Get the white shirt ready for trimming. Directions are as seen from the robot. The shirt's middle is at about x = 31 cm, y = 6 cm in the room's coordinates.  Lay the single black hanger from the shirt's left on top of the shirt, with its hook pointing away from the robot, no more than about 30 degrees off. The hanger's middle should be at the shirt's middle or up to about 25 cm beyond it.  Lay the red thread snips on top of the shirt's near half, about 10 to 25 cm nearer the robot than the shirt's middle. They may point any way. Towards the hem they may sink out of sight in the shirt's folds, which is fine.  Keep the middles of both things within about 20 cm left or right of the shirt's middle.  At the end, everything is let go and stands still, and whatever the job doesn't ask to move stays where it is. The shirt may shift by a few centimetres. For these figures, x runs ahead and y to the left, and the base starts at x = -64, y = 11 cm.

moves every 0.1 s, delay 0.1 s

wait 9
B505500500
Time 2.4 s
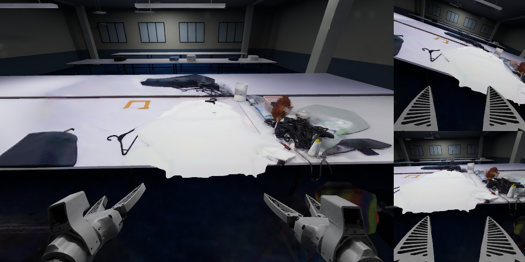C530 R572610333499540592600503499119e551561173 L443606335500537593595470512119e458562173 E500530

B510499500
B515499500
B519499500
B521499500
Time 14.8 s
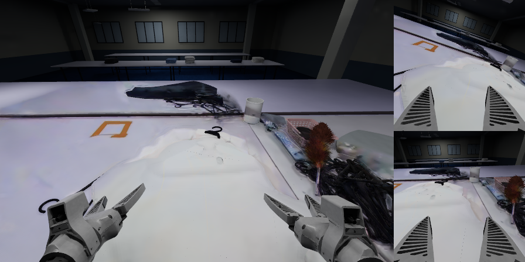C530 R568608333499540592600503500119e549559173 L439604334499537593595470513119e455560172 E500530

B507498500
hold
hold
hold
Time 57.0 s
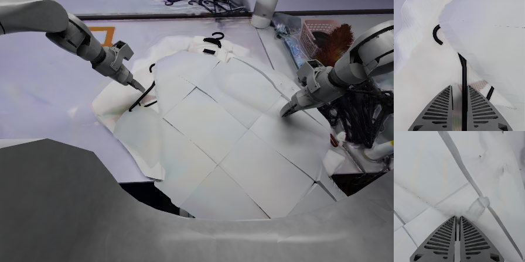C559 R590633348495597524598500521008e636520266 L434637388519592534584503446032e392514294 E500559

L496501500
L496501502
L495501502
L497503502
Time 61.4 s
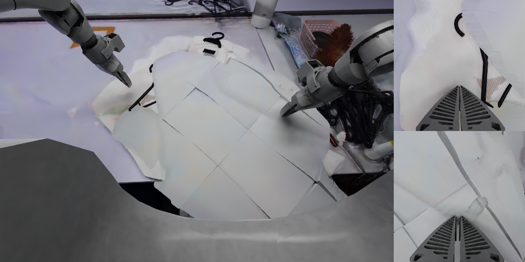C559 R590633348495597524598500521008e636520266 L421636393512597522587500451000e401511305 E500559

L500506500
L500506500
L500507500
L500507499
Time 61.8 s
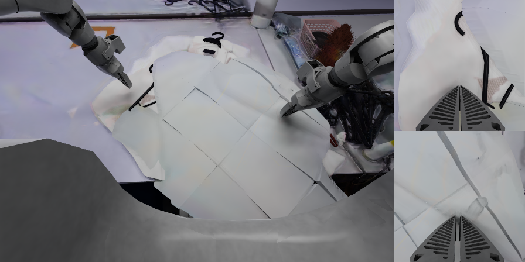C559 R590633348495597524598500521008e636520266 L421638393512597522587500451000e401512306 E500559

L499507500
L499507500
L500506500
L500506500
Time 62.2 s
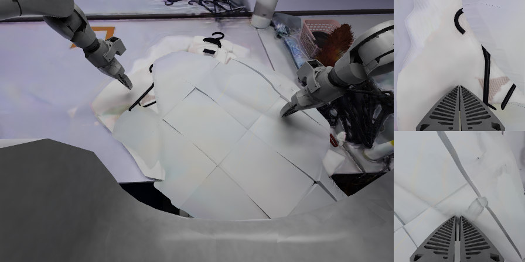C559 R590633348495597524598500521008e636520266 L421640393512597522587500451000e401513306 E500559

L499507500
L499506500
L499507500
L499507500
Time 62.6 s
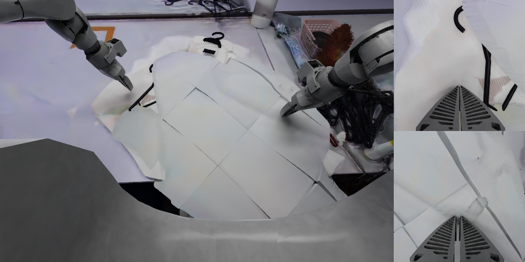C559 R590633348495597524598500521008e636520266 L421641393512597522587500451000e402514306 E500559

L499506500
L499506500
L499507500
L499507500
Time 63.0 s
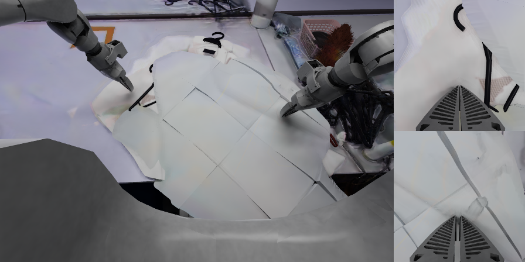C559 R590633348495597524598500521008e636520266 L421643393512597522587500451000e402515306 E500559

L499507500
L499507500
L499506500
L499506501
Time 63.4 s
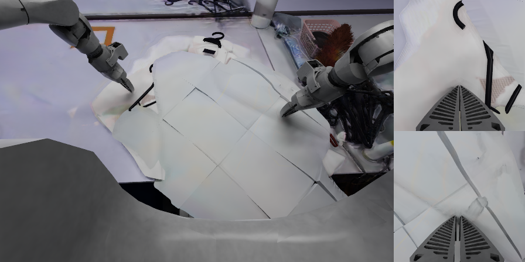C559 R590633348495597524598500521008e636520266 L421645393512597522587500451000e402516307 E500559

L499507501
L499506500
L499507500
L499507500
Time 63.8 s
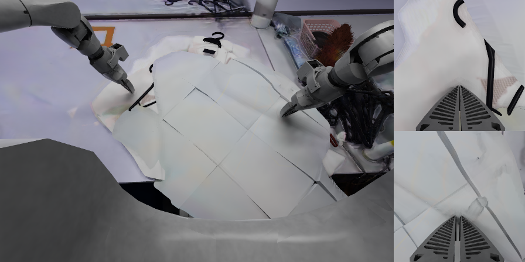C559 R590633348495597524598500521008e636520266 L421646393512597522587500451000e403516307 E500559

L499506499
L499504500
L499503500
L500502500
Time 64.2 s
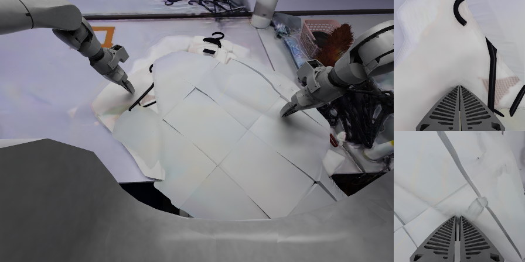C559 R590633348495597524598500521008e636520266 L421647393512597522587500451000e403517307 E500559

L500502500
L500502500
L500502500
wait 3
R500503501
R500505501
R500507501
R500509499
R501511496
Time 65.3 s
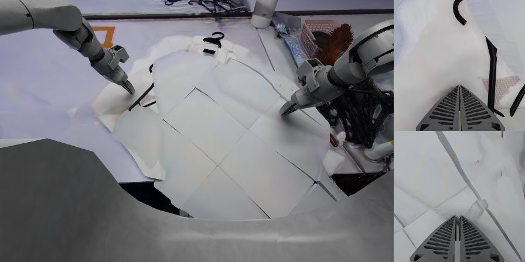C559 R589633349495597526598500521008e636520267 L421648393512597522587500451000e403517307 E500559

R501511496
R501511496
R501512496
R501512496
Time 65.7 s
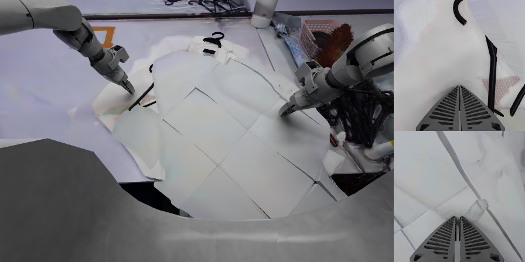C559 R589634349495596526598500521008e636519267 L421648393512597522587500451000e403517307 E500559

R501512496
R500511496
R500511495
R501512495
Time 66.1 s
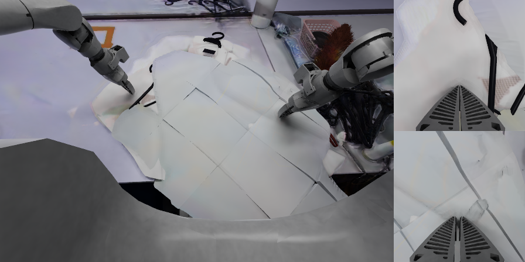C559 R589636349495596526598500521008e636519268 L421648393512597522587500451000e403517307 E500559

R500500500500500500500
R500500500
R501500499
R500500500
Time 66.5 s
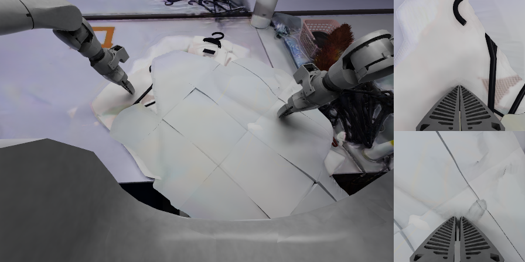C559 R589637349495596526598500521008e636520268 L421648393512597522587500451000e403517307 E500559

R500499500
R500498500
hold
hold
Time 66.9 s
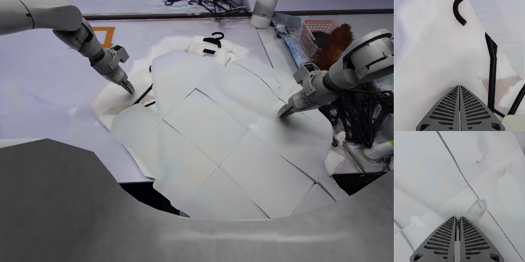C559 R589636349495596526598499521008e636520268 L421648393512597522587500451000e403517307 E500559

hold
hold
hold
hold
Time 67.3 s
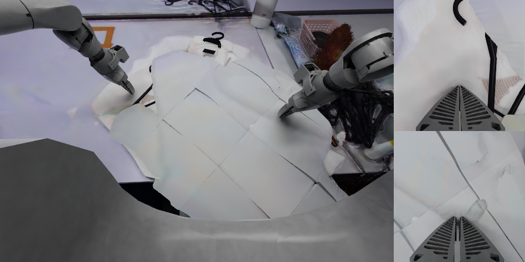C559 R589636349495596526598499521008e636520268 L421648393512597522587500451000e403517307 E500559

R500502501
R500502501
R500502501
R500503501
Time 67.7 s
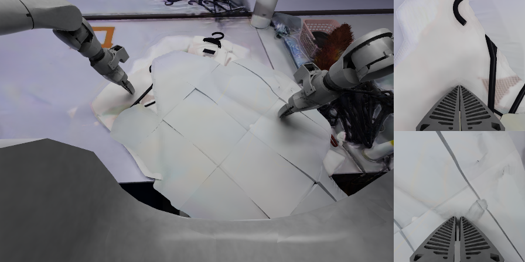C559 R589636349495596526598499521008e636519268 L421648393512597522587500451000e403517307 E500559

R500503501
R500503501
R500503500
R500503500
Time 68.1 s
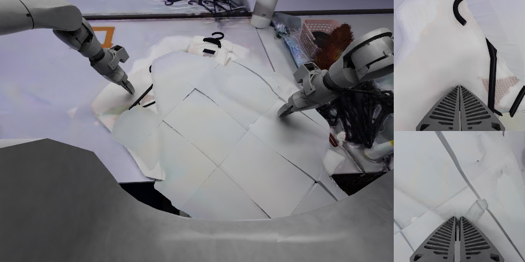C559 R589636350495596526598500521008e636519268 L421648393512597522587500451000e403517307 E500559

R500504499
R500504499
R501503499
R501503499
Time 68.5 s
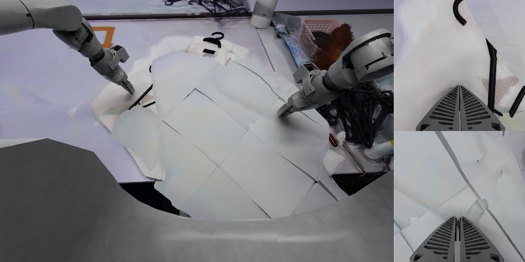C559 R589636350495596526598499521008e636519268 L421648393512597522587500451000e403517307 E500559

R500502499
R500502499
hold
R500501500
R500501499 L501499502501501500514
R500501499 L503497504502501500507
R500500499 L506492508504502501511
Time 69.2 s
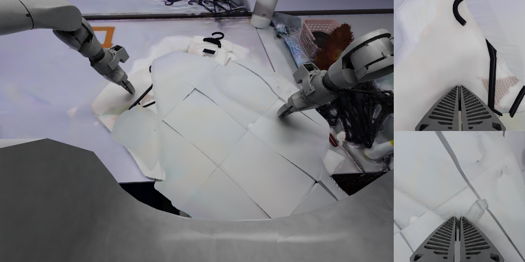C559 R589636350495596526598499521008e636519268 L421647393512597523587501451005e403517307 E500559

R501500500 L509487511505503501505
L510484512506503500513
R500500500 L510484513507503500510
R500499500 L509487511506503501512
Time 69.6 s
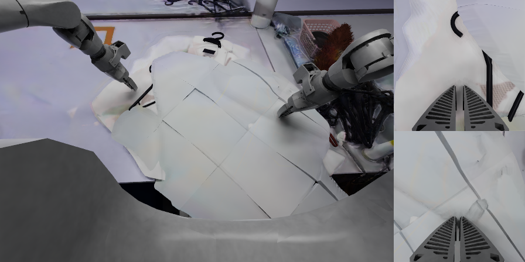C559 R589636350495596526598500521008e636519268 L423643397511595529585506448017e400516305 E500559

L508489509504502501507
L507492507503501500506
L505494504
R500498500 L504497502
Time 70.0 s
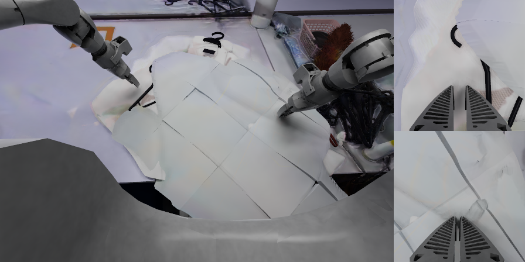C559 R589636349495596526598499521008e636519268 L425639400510593534584511447027e399515303 E500559

R500498500 L503498502
R500498501 L503499501
R499497501 L502500501
R499496501 L502500501
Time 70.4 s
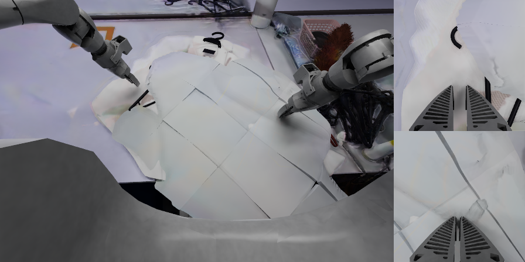C559 R589637349495596526598500521008e636520268 L426638400510593535584511447028e399514303 E500559

R499496502 L502500501
R499495502 L502500501
R499495503
R499495504
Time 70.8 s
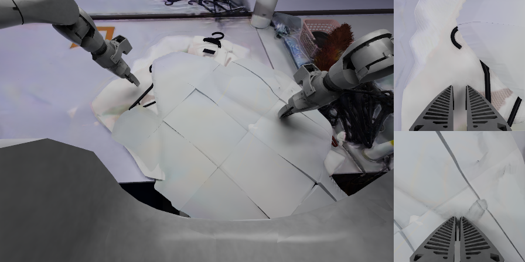C559 R589637348495597525598500521008e636520268 L426638400510593535584511447028e399514303 E500559

R499495504
R499495504 L503501499
R499497504 L504501498
R500499503 L504502498
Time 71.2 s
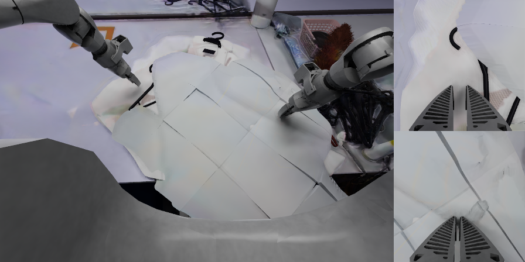C559 R589635349495597526598500521008e636520268 L427638400511593535584510447028e399514303 E500559

R500500502 L503503497499501500500
R500501501 L503503496
R500502501 L503503496
R500502501 L502504496
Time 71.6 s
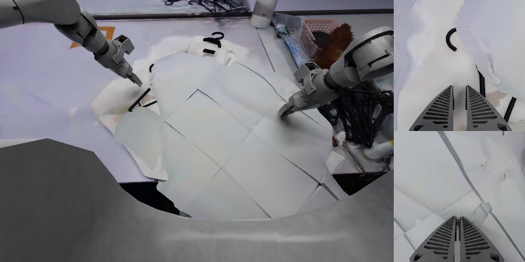C559 R589635349495596526598500521008e636520268 L429638399512593535583510446028e398514303 E500559

R500502501 L501503496
R500503500 L502503496
R500503500 L502503496
R500503500 L503504496
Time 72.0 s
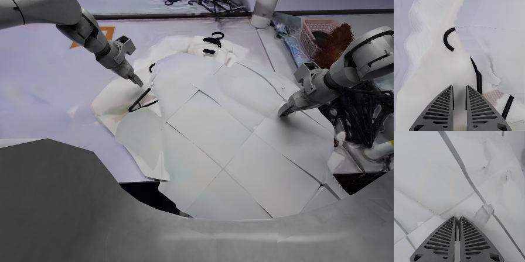C559 R589635349495596526598500521008e636519268 L431638398512593535583510446028e398514302 E500559

R500504500 L501504497
R500504499 L502504496
R501505498 L502503496
R501505498 L503503496
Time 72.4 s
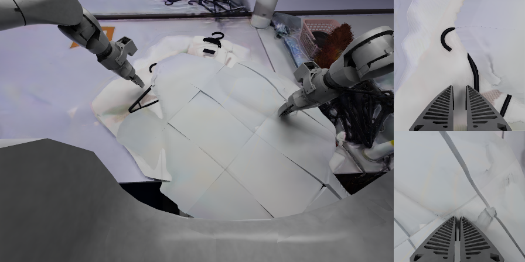C559 R589635350495596527598499521008e636519268 L432638397512593535583510446028e398515302 E500559

R500504499 L502503497
R500504499 L502504496
R500504499 L503504496
R500503500 L503504495
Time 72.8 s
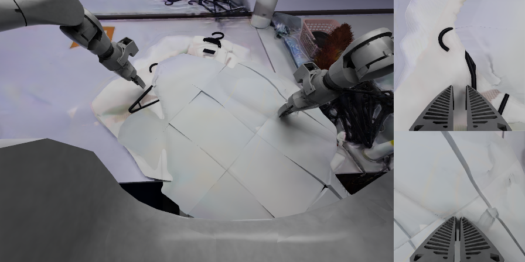C559 R589636350495596526598499521008e636519268 L434638396512593535583510446028e398515302 E500559

R500502500 L503503496
L502503496
L502503496
L503504495
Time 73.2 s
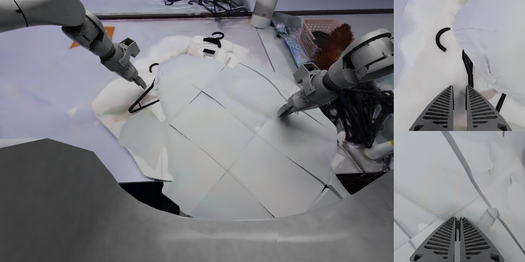C559 R589636349495596526598499521008e636519268 L435638395512593535583510446028e398515302 E500559

L503504496
L503504495
L503504495
L504504495
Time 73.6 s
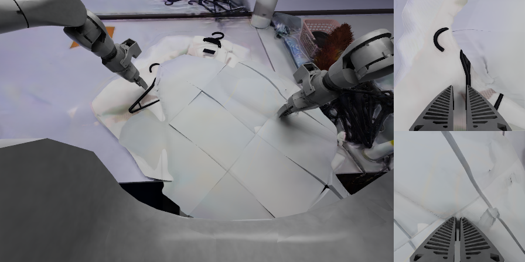C559 R589636349495596526598499521008e636519268 L436638395511593535583510446028e397515302 E500559

L503504495
L504504495
R500500501 L500500500500500500500
L500500500
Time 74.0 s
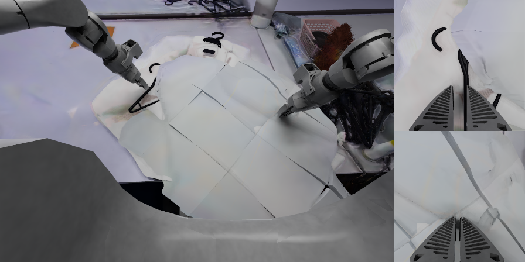C559 R589636349495596526598499521008e636519268 L437639394511593535584510446028e397515301 E500559

hold
hold
hold
hold
L499503493
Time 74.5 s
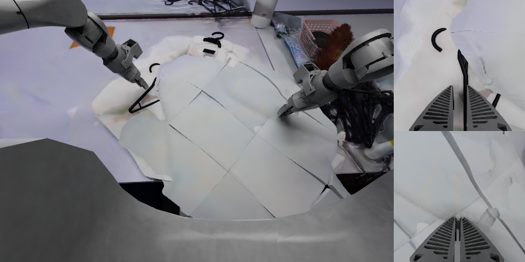C559 R589636349495596526598499521008e636519268 L438638394511593535583510446028e397515301 E500559

L499505487
R500499501 L499506485498499500500
L500505491
L502504494
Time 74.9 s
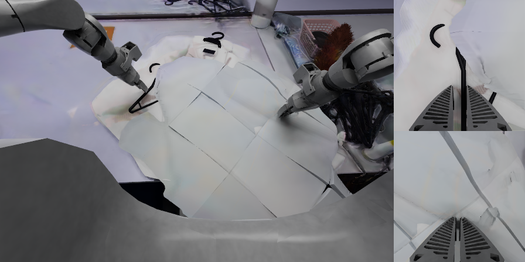C559 R589636349495596526598499521008e636519268 L437639390511593535584510446028e395515299 E500559

L505504494
L506505494
R500498501 L507505494
R500498501 L506504495
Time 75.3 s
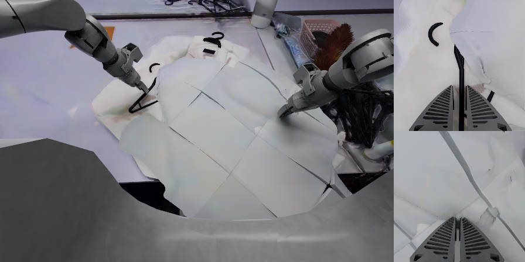C559 R589636349495596526598499521008e636519268 L438639389510593535584511447028e395516299 E500559

R500497502 L506504495
R499496502 L507504495
R499496502 L507504495
R499495503 L506504495
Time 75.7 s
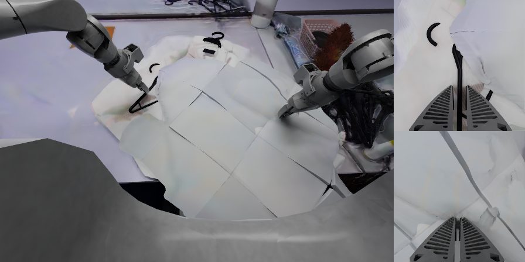C559 R589637349495597526598499521008e636520268 L439639388510593535584511447028e395516299 E500559

R498493503 L503503497
R498492503 L501503499
R498493505 L501503499
R498494506 L500503499
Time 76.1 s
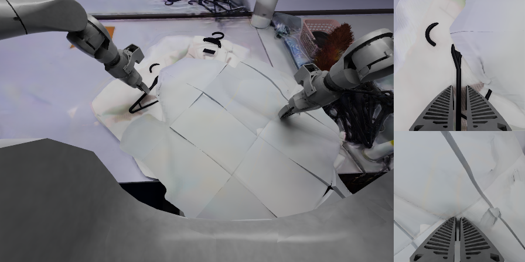C559 R589636348495597525598500521008e636520268 L439640388511593535584510447028e395516299 E500559

R498494506 L500503499
R498494506 L500503500
R498494506 L500503499
R500497505 L500503499
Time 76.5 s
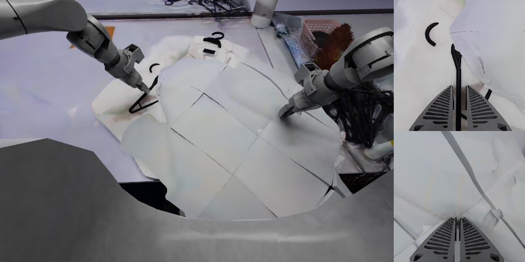C559 R589635348495597525598500521008e636520268 L439640388511593535584510447028e395516299 E500559

R500499503 L500503499
R500500502 L500503499
R500501502 L500503499
R500501502 L500503499
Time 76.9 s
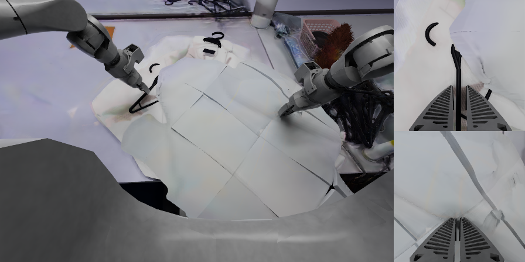C559 R589635349495597526598500521008e636520268 L440640388511593535584510447028e395516299 E500559

R500502502 L500503499
R500502501 L500503499
R500503501 L500503499
R500503500 L500503499
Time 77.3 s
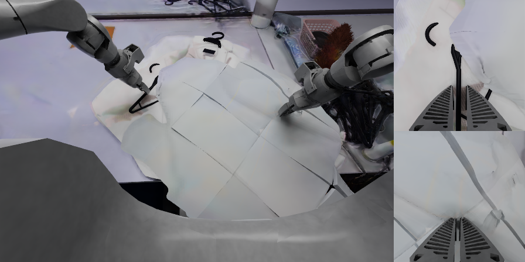C559 R589635349495596526598499521008e636519268 L440640388511593535584510447028e395516299 E500559

R500503500 L500503499
R500504499 L500503499
R499504499 L500503499
R500504498 L500503499
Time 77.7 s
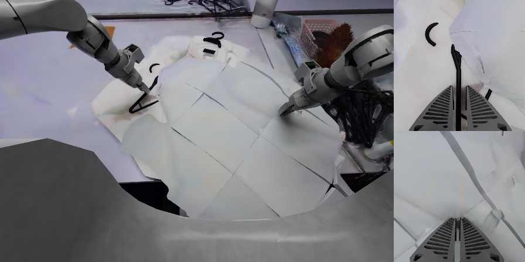C559 R589635350495596527598499521008e636519268 L440640388511593535584510447028e395516299 E500559

R500505497 L500503499
R500505498 L500503499
R500504498 L499505500
R500503499 L499507500
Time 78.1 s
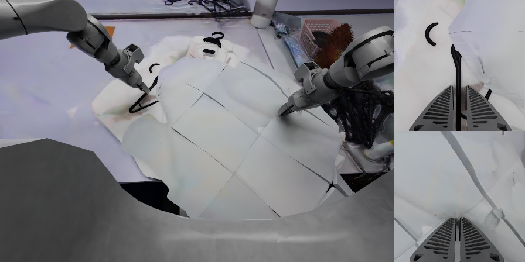C559 R589635350495596526598500521008e636519268 L440640388511593535584510446028e395516299 E500559

R500502499 L499507500
R500502500 L500500500
R501502500 L500500500
R500502500 L499500500
